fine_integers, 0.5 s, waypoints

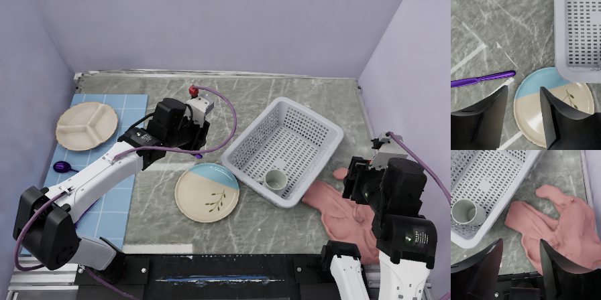R 157 -323 280, 82 -9 -57, -11 -99 -1, 46. L 333 70 201, 63 -49 -60, -63 -78 -2, 40. Camera -171 7 961, 52 -2 -86, -1 -100 2
15720,-32341,27998,27376,-1577,14350,4622,33279,6996,20111,24313,-8727,12222,3993

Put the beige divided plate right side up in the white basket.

15721,-32342,27999,27376,-1578,14350,4626,38612,23817,16983,27809,-149,14348,3966
